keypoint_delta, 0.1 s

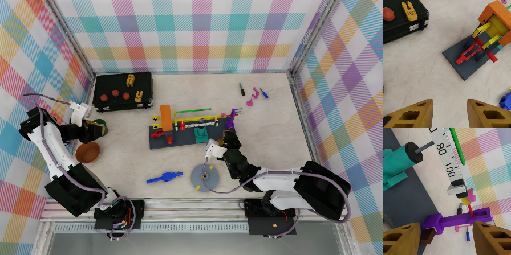R 122 835 434, -21 24 95, 36 -88 30, 47. L -357 721 419, 54 64 55, 82 -26 -51, 29. Camera 960, -1 87 50, 100 1 0

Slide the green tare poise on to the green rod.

R508493504523528490550535499 L500500500504499498497501503
